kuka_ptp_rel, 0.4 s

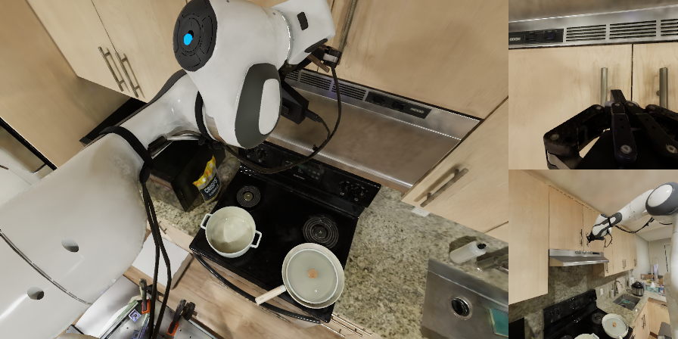R joints 13 -11 -21 -105 -20 159 17, 689 -123 999, 87 -22 -43, 22 97 -4, 0. Camera 189 -227 1279, 50 27 -82, 47 -88 0

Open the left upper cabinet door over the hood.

PTP_REL {A1 17.18, A2 -5.40, A3 -9.15, A4 0.25, A5 -16.60, A6 -1.45, A7 13.79}
GRIP(0.0)
